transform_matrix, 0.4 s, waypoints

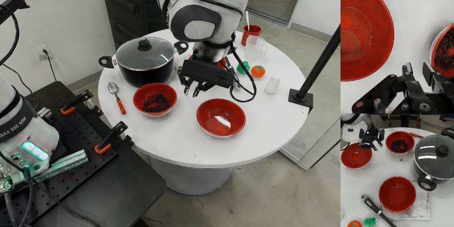R 466 -154 98, -12 21 -97, -53 82 24, 25. Camera 60 -468 576, 46 47 -75, 69 -72 -3
matrix: -0.842 -0.526 -0.117 0.466 -0.539 0.815 0.212 -0.154 -0.016 0.241 -0.970 0.098; gripper: 0.025

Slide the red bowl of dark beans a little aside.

matrix: -0.762 -0.622 -0.178 0.456 -0.647 0.731 0.214 -0.120 -0.003 0.279 -0.960 0.099
